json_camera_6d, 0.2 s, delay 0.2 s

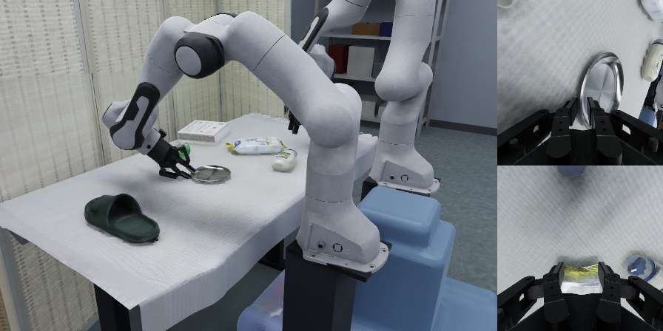R 179 -150 1665, -21 92 33, 20 37 -91, 45. L -204 24 1413, 71 59 39, 67 -73 -13, 16. Camera 573, 0 -93 -37
{"right": {"position": [0.179, -0.150, 1.665], "rotation": [0.956, 0.127, 0.265, 0.203, 0.369, -0.907], "gripper": 0.045}, "left": {"position": [-0.204, 0.024, 1.413], "rotation": [-0.209, -0.357, 0.910, 0.675, -0.727, -0.130], "gripper": 0.016}}

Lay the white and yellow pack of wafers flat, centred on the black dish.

{"right": {"position": [0.179, -0.150, 1.665], "rotation": [0.956, 0.128, 0.264, 0.201, 0.369, -0.907], "gripper": 0.045}, "left": {"position": [-0.235, -0.005, 1.398], "rotation": [-0.203, -0.366, 0.908, 0.683, -0.717, -0.136], "gripper": 0.019}}
